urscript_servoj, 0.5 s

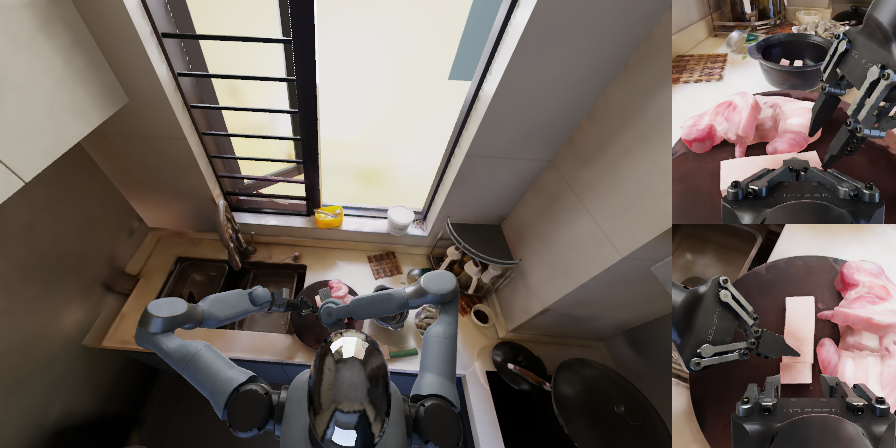R joints -149 -76 102 112 149 -6 70, 379 85 294, 32 13 -94, 39 -92 0, 43. L joints 142 28 -71 -103 -62 -12 28, 405 103 280, 15 -81 -57, -98 -18 0, 0. Camera -56 25 1433, 64 4 -76, 8 -100 2
servoj([-2.5920, -1.3304, 1.7756, 1.9560, 2.6021, -0.1128, 1.2138]) # right
rq_move(148) # right
servoj([2.4718, 0.4837, -1.2431, -1.7894, -1.0815, -0.2059, 0.4912]) # left
rq_move(255) # left

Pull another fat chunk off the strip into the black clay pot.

servoj([-2.6193, -1.3401, 1.7721, 1.9413, 2.5791, -0.1090, 1.2137]) # right
rq_move(144) # right
